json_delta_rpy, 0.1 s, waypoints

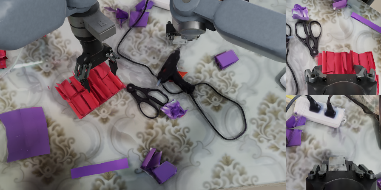R 583 -143 25, 25 -5 -97, -16 -99 1, 41. L 453 93 57, -38 -4 -92, -53 83 18, 81. Camera 107 19 925, 33 -4 -94, -11 -99 0

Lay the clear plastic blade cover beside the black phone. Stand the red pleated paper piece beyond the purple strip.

{"right": {"position": {"x": 1.6, "y": -0.7, "z": 33.6}, "rotation": {"roll": 0.1, "pitch": -0.2, "yaw": -0.1}, "grip": 0.35}, "left": {"position": {"x": -0.1, "y": -1.4, "z": 20.6}, "rotation": {"roll": -0.2, "pitch": 0.4, "yaw": -0.6}, "grip": 0.77}}
